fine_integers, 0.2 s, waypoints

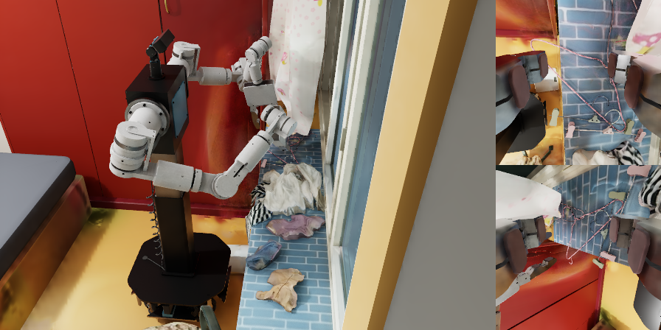R 536 183 212, 17 73 -66, 1 -67 -74, 101. L 437 444 128, 18 25 -95, 98 -5 17, 101. Camera 532 -1624 1276, -8 82 -56, 100 10 0
53635,18272,21167,-22970,826,-2016,10100,43714,44429,12752,-21905,-21196,-4744,10105

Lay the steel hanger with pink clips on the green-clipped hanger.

done
